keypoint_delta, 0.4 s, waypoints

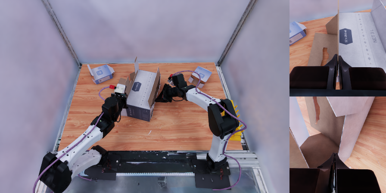R 60 848 509, -72 64 27, 64 76 -9, 0. L -123 740 476, 26 19 95, 96 2 -27, 2. Camera 953, -2 85 53, 100 2 0

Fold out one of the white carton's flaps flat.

R475526511501498509501498509 L502501500494498502502498499
